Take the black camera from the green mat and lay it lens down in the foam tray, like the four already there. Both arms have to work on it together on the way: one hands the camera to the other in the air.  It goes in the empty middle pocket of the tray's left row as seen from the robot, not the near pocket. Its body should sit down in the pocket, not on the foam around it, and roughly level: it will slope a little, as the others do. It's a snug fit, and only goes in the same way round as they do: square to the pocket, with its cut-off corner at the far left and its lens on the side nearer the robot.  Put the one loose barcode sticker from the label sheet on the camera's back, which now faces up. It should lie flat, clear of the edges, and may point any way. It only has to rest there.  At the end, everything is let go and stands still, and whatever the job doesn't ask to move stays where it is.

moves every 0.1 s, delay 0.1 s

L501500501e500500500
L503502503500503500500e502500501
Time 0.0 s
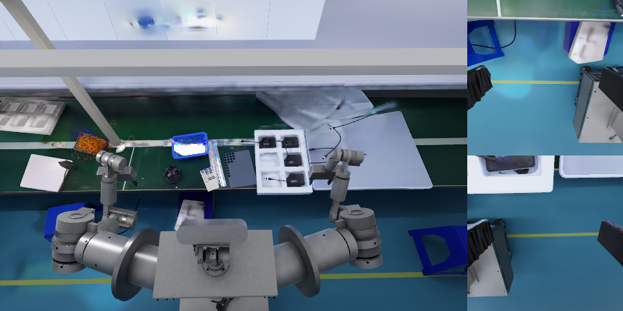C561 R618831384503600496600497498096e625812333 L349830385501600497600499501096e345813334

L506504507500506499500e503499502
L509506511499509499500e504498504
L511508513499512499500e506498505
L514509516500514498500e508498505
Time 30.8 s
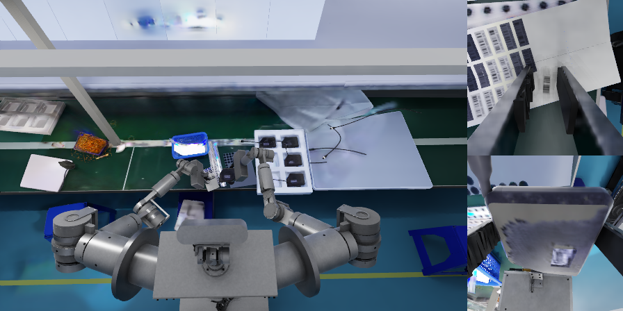C561 R495859412463593502508506400085e543789332 L456890414542591504509500400020e386804342

L500501500
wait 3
L500499500
L499498499
hold
hold
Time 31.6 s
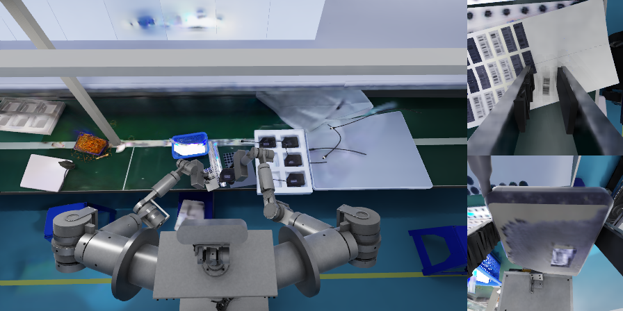C561 R495859412463593502508506400085e543789332 L456890414542591504508500400020e386804342

L500501500
L500502500
hold
hold
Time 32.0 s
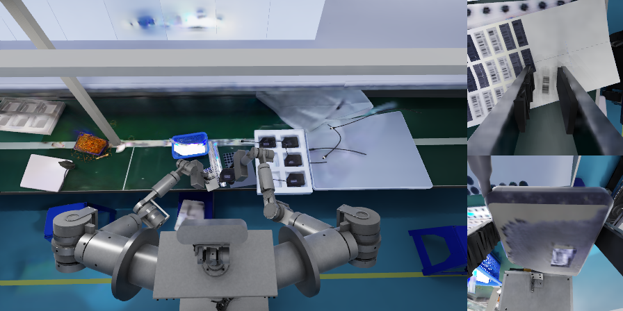C561 R495859412463593502508506400085e543789332 L456890414542591504509500400020e386805342

hold
hold
L500501500500500500505
L500501500500500500505
L500500500500500500485
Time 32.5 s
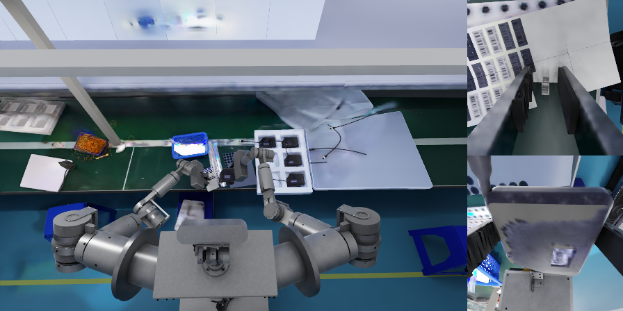C561 R495859412463593502508506400085e543789332 L456891414542591503509500400022e386804342

L500500501500500500484
hold
hold
hold
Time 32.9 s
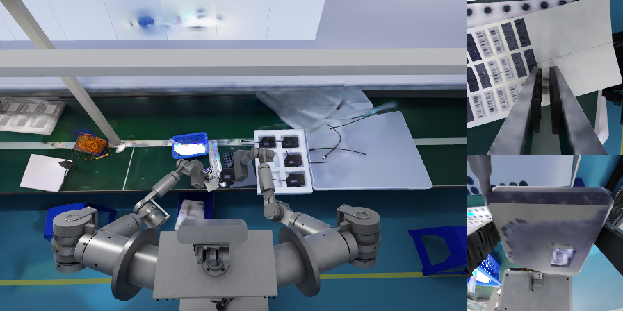C561 R495859412463593502508506400085e543789332 L456891415542591504509500400006e386805342

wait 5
L500483500
L500465500
L500479500
L500497500
hold
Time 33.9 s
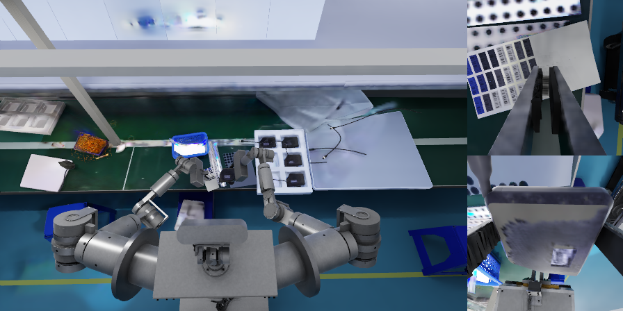C561 R495859412463593502508506400085e543789332 L456882414542591504508500400006e384805342

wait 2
L502485501
L504471501
L504468501
L504468501
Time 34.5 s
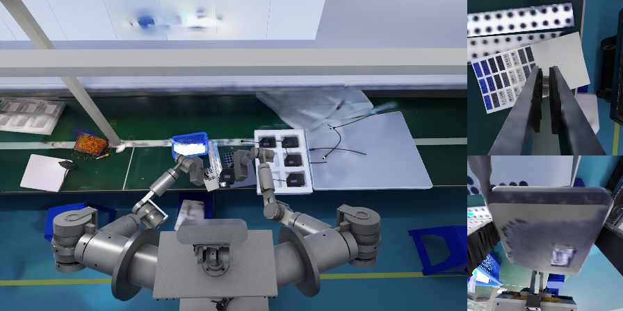C561 R495859412463593502508506400085e543789332 L457872414542591503509499400006e384805342

L505468501
L505468501
L505467501
L505467501
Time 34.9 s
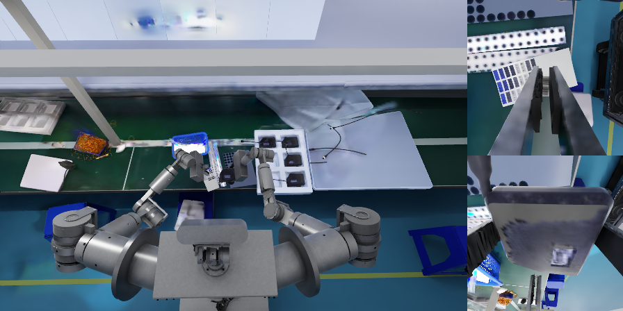C561 R495859412463593502508506400085e543789332 L459860414541591503509500400006e385803344

L505468501
L505468501
L504482501
L502496500
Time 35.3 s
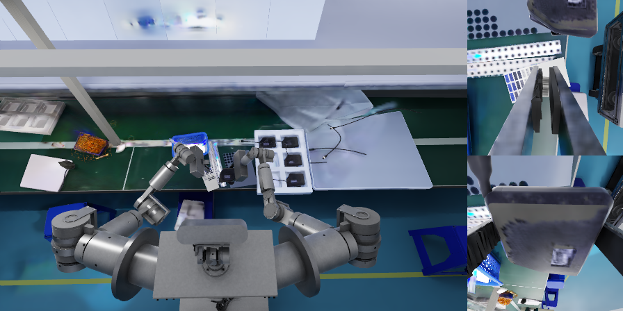C561 R495859412463593502508506400085e543789332 L460846415542591504509500400006e387801347

hold
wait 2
R493501501e500497504
R477502504e499492510
R460502505500500502490e498485517
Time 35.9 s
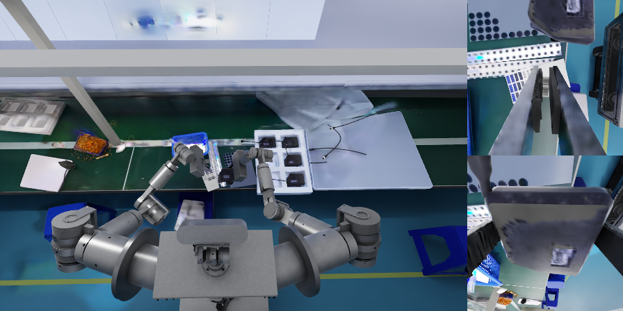C561 R492860413463593502507505400085e543788334 L461846415542591504509500400006e387801347

R449501502e497481520
R448500498500500502490e497479521
R457498496e498481517
R473497495e499488511
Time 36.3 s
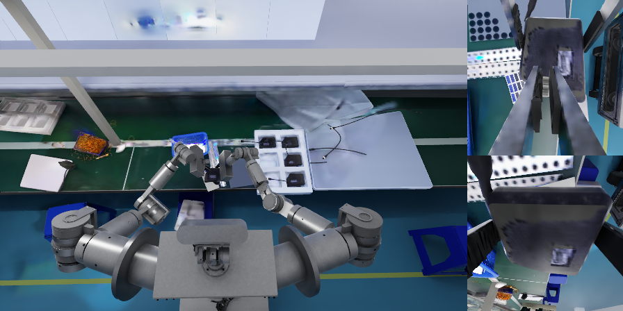C561 R471860413460592503507506400085e541781341 L461846415542591504509500400006e387801347

R491498498e500496504
hold
hold
hold
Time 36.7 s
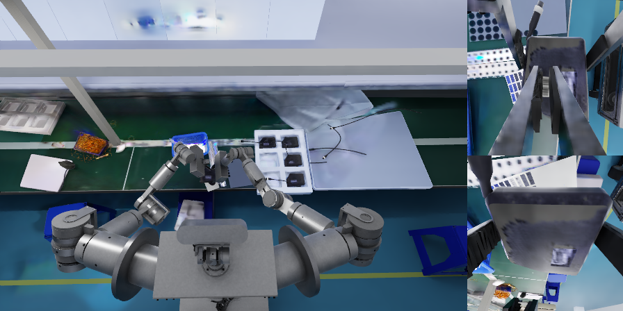C561 R466860412460592502507506400085e541778343 L461846415542591504509500400006e387801347

hold
R501491501
R502482501
R501483501
R500487501
R500491500
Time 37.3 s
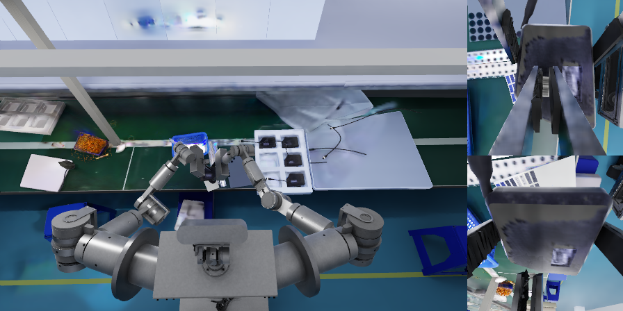C561 R467854412460592502507506400085e539778342 L461846415542591504509500400006e387801347

R500494500e504505501
R499497500e505505502
R502501502
hold
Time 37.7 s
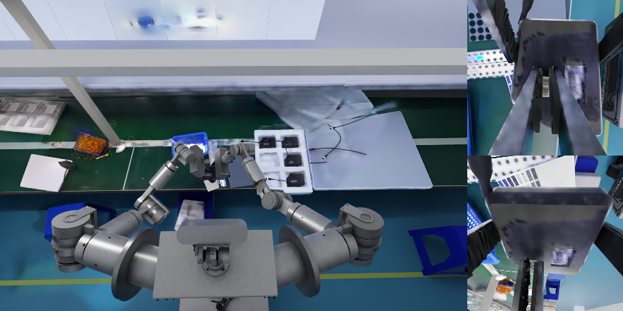C561 R467851412460592502507506400085e540778342 L461846415542591504509500400006e387801347

hold
hold
L500500500500500500513
L500500500500500500513
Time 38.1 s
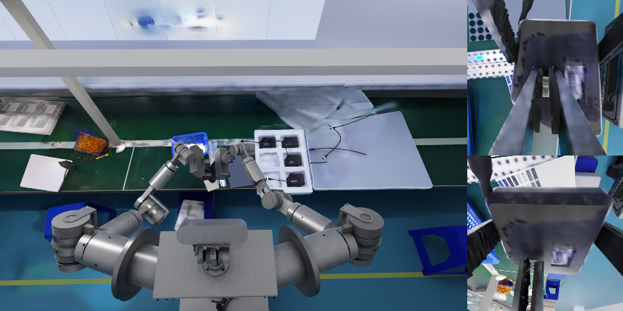C561 R467851412460592502507506400085e540778342 L461846415542591504509500400010e387801347

hold
hold
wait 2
L497494500
L495489500
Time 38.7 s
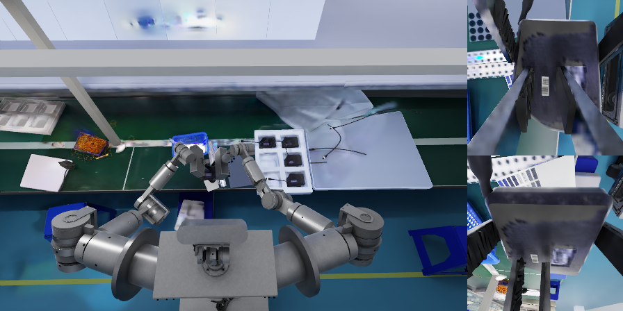C561 R467851412460592502507506400085e540778342 L460845414542591503509500400018e387800347

L489476500
L483464499
L479465500
L476469500
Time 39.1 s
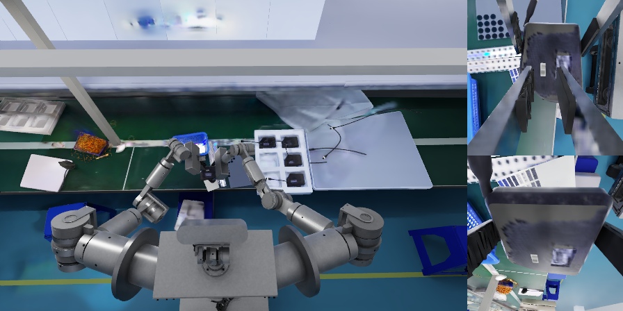C561 R467851412460592502507506400085e540778342 L453832413541591503509500400018e385800349

L487484500
L498497501
hold
hold
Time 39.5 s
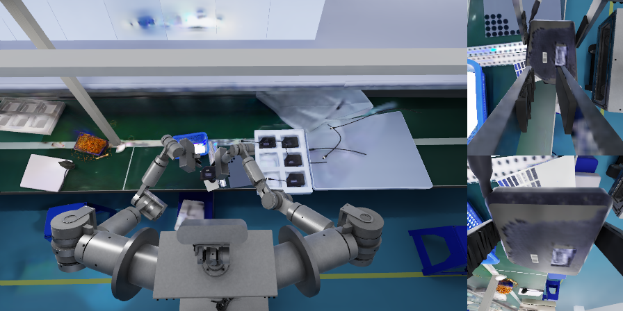C561 R467851412460592502507506400085e541779342 L450828414542591504509500400018e383799351

R510503506e505504502
R537510522e517509510
R570517539501500499490e531515519
R598521550502500498490e544519524
R618521553503499497490e554519527
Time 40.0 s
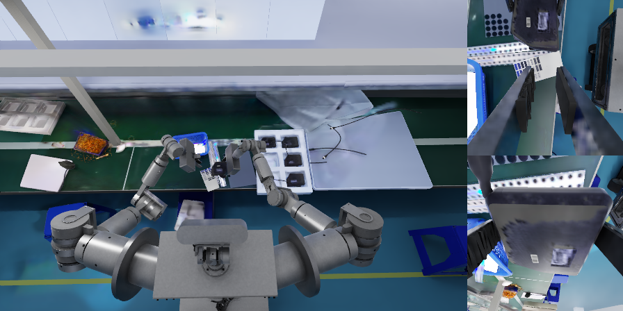C561 R495858428461592504508507401085e553784349 L450828414542591504509500400018e383799351

R628515550504499497490e560518525
R628509542505500498490e561515520
R615504531505500498490e555512515
R591501520504500497490e544507511
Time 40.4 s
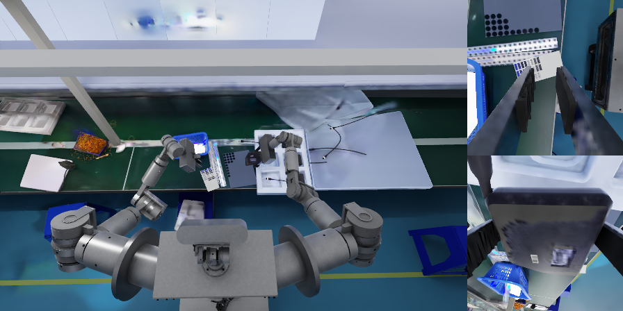C561 R548862446464593509511514402085e575790358 L450828414542591504509500400018e383799351

R555499511e526503506
R520500504e510500503
R503500501
hold
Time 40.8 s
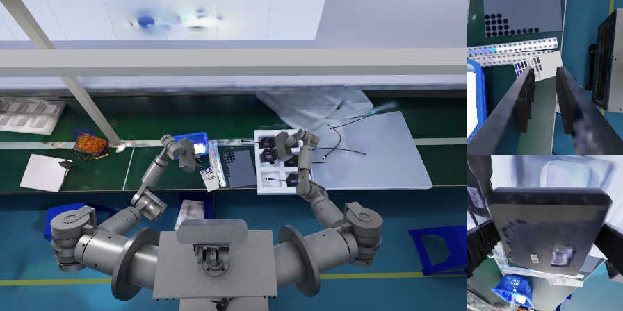C561 R562862449466593511511515402085e585792360 L450828414542591504509500400018e383799351

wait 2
R501506501
R501511502
R501507501
R502507501
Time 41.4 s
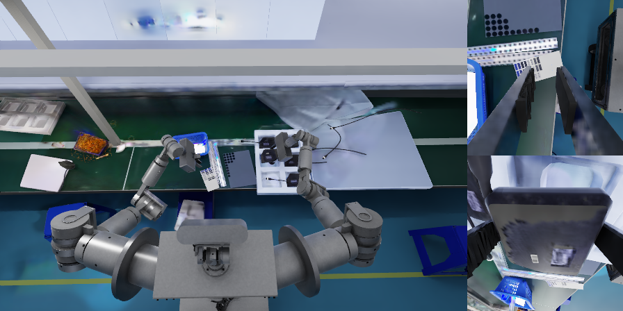C561 R563864449466593511511515402085e586792360 L450828414542591504509500400018e383799351

R502510502
R501508502
R501507501
R501508500
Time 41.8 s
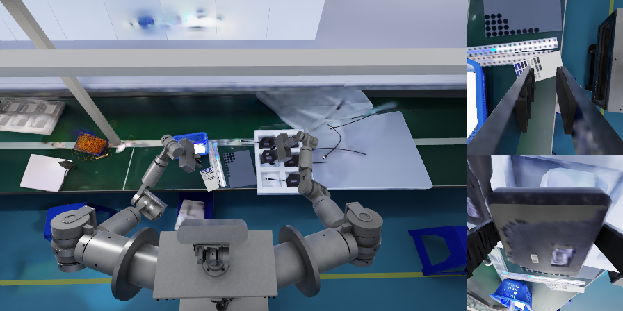C561 R563868450465593511511515402085e588791361 L450828414542591504509500400018e383799351

R500508500
R500507500
R500506500
R500505500
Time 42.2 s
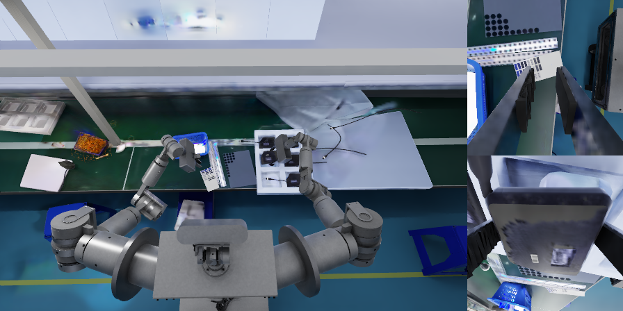C561 R563871450465593511511515402085e589791361 L450828414542591504509500400018e383799351

R500504500
R500504500
R500504500
R500504499
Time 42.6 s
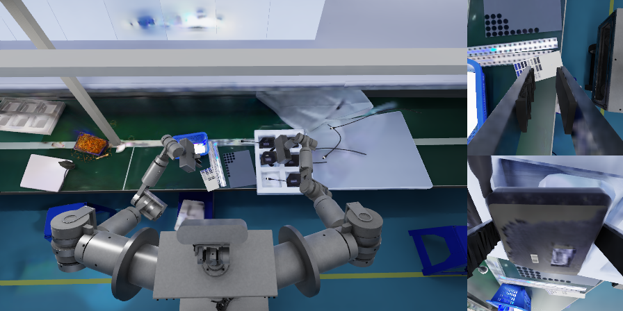C561 R563873450465593511511515402085e589791362 L450828414542591504509500400018e383799351

R501503499
R501503500
R500503500
R500503500
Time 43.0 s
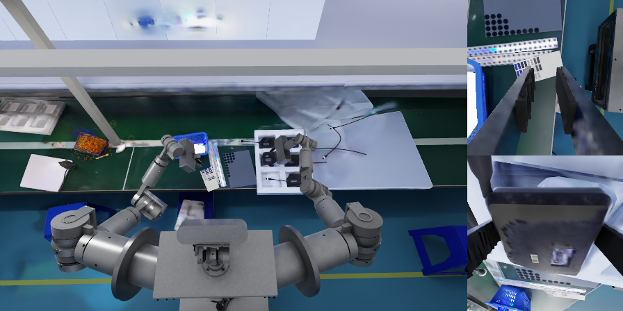C561 R563875450466593511511515402085e590791362 L450828414542591504509500400018e383799351

R500503500
R500502500
R500502500
R500502500
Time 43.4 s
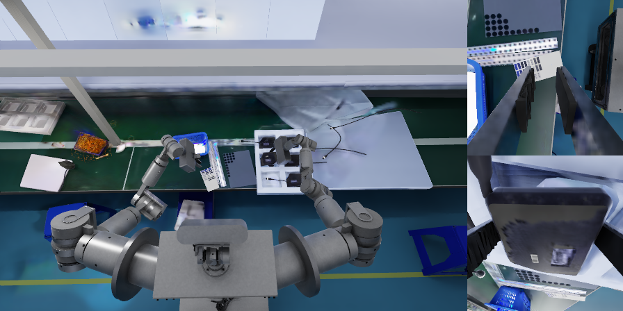C561 R563876450465593511511515402085e590791362 L450828414542591504509500400018e383799351

R500502500
R500502500
R500502500
R500502500
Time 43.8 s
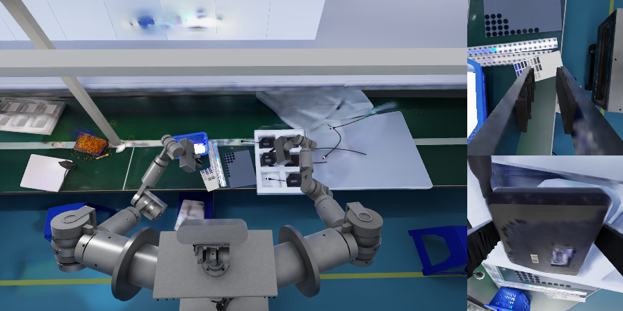C561 R563877450465593511511515402085e591791362 L450828414542591504509500400018e383799351

R500502500
R500502500
hold
hold
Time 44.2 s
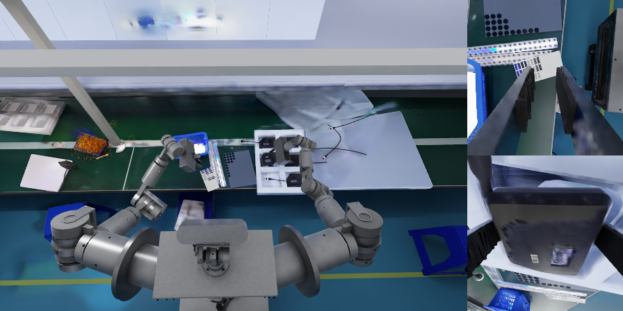C561 R563878450465593511511515402085e591791362 L450828414542591504509500400018e383799351

hold
hold
R500500500500499500514
R500500500500499500512
R501500500500500500506
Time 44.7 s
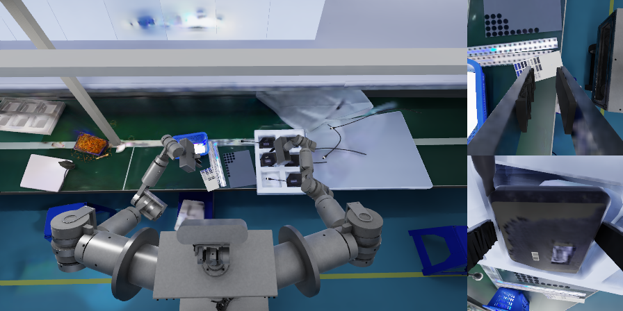C561 R563878450465593511512515402099e591790362 L450828414542591504509500400018e383799351

hold
hold
hold
R500494500
R500488500
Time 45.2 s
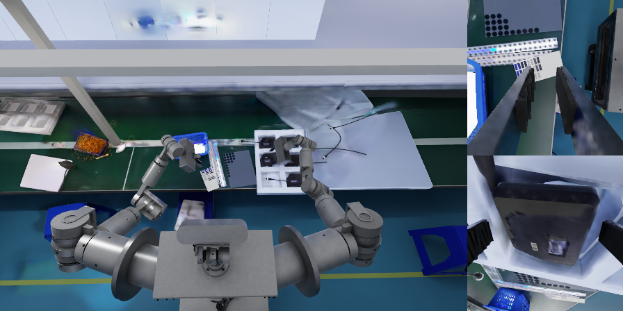C561 R563877450465593511511515402098e591791362 L450828414542591504509500400018e383799351

R500476499
R501466498
R505461494
R510457491
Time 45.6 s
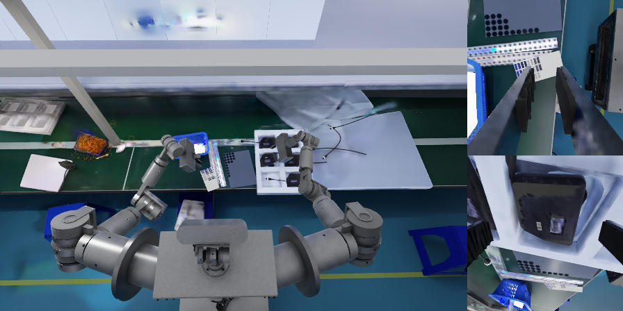C561 R565865449465593510512515402098e587791361 L450828414542591504509500400018e383799351

R506477495
R501496500
hold
hold
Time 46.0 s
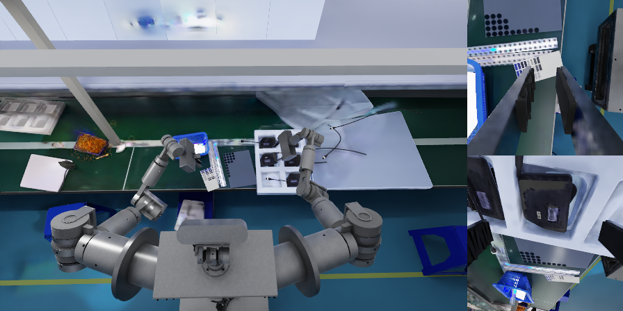C561 R567856447465593511511515402098e585793359 L450828414542591504509500400018e383799351

hold
hold
hold
hold
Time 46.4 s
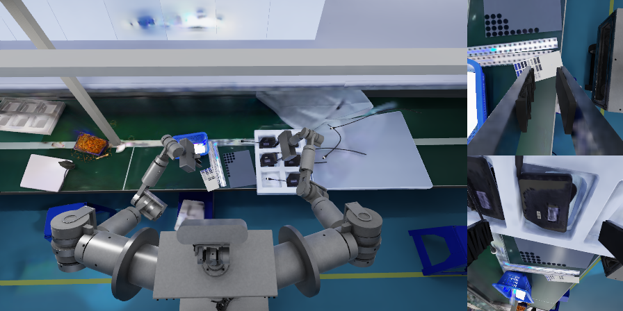C561 R567856447465593511511515402098e585793359 L450828414542591504509500400018e383799351

hold
hold
hold
hold
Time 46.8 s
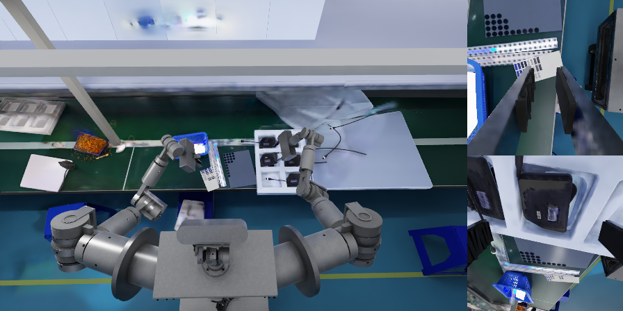C561 R567856447465593511511515402098e585793359 L450828414542591504509500400018e383799351

hold
hold
hold
hold
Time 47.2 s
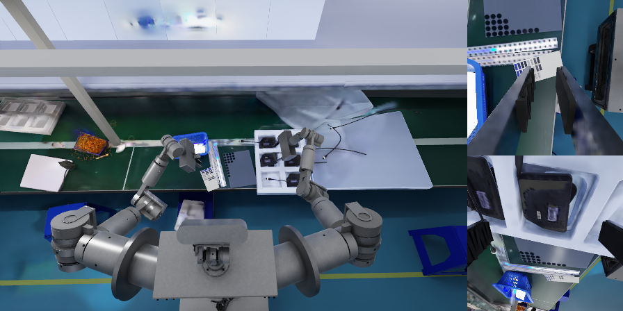C561 R567856447465593511511515402098e585793359 L450828414542591504509500400018e383799351

done
